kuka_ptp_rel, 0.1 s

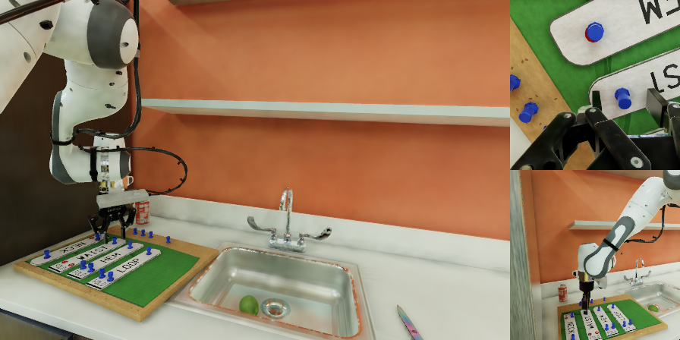R joints 4 33 24 -116 -23 148 -22, 540 290 156, 5 3 -100, -89 45 -3, 46. Camera -78 -368 532, 95 28 -16, 29 -96 5

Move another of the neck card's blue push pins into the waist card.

PTP_REL {A1 -0.12, A2 -0.80, A3 0.50, A4 0.17, A5 0.61, A6 -0.94, A7 -0.21}
